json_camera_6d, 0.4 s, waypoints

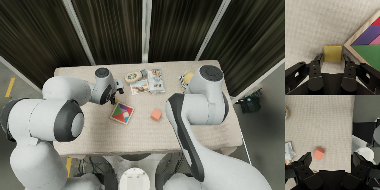R 197 79 795, -2 44 90, 1 90 -44, 85. L -197 29 1128, 0 42 91, 32 86 -40, 39. Camera 1053, 0 -42 -91
{"right": {"position": [0.197, 0.079, 0.795], "rotation": [1.000, 0.002, 0.018, 0.006, 0.897, -0.442], "gripper": 0.085}, "left": {"position": [-0.197, 0.029, 1.128], "rotation": [0.948, -0.288, 0.138, 0.319, 0.858, -0.402], "gripper": 0.039}}

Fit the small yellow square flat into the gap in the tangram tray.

{"right": {"position": [0.197, 0.079, 0.795], "rotation": [1.000, 0.002, 0.018, 0.006, 0.897, -0.442], "gripper": 0.085}, "left": {"position": [-0.197, 0.026, 1.120], "rotation": [0.948, -0.287, 0.138, 0.319, 0.859, -0.401], "gripper": 0.000}}
